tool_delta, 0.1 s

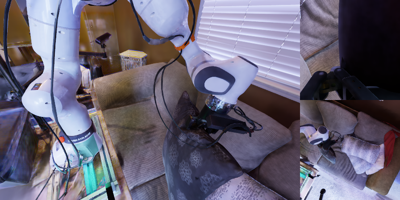R 201 457 368, -26 97 -1, -97 -26 -1, 67. Camera 878, 0 58 81, 100 0 0

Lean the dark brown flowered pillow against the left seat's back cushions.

R485502500500500498464
